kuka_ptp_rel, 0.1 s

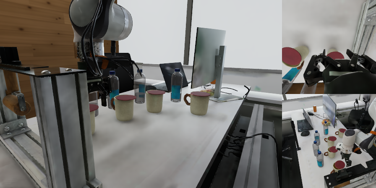R joints -1 27 10 -111 -8 139 14, 613 100 113, -2 1 -100, 0 100 1, 88. Camera 169 416 303, 59 -77 -25, -79 -61 0

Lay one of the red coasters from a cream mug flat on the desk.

PTP_REL {A1 0.00, A2 0.93, A3 -0.03, A4 1.39, A5 -0.10, A6 -0.45, A7 -0.06}
